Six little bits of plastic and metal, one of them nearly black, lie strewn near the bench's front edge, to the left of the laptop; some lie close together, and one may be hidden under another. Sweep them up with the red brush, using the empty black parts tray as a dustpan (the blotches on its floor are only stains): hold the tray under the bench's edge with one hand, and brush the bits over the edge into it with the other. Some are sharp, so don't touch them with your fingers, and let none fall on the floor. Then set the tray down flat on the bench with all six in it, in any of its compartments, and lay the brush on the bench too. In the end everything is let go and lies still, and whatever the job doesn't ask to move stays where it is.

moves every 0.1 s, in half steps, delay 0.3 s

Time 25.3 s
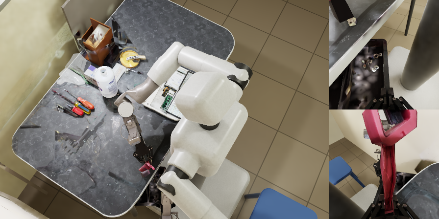C567 R484891349537546420407518467014e515830452 L504926325497559581600502502005e561827266

R496530515
R510526490
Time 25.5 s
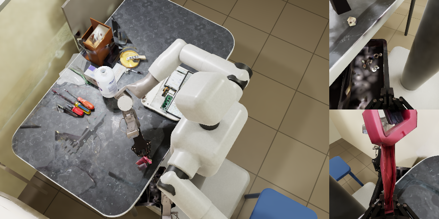C567 R481892356535546419406518470014e517829455 L504926325497559581600502502005e561827266

R517518478
R528506456e490498490
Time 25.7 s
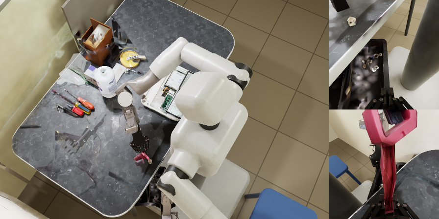C567 R480894359532547418405517473014e519829456 L504926325497559581600502502005e561827266

R539504444e489500488
R543502443
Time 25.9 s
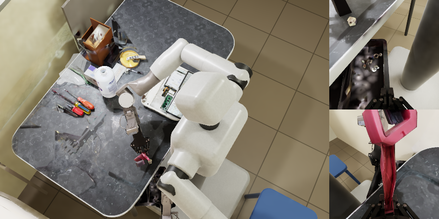C567 R480896358531547418405518474014e519830456 L504926325497559581600502502005e561827266

R538500446
R536502450
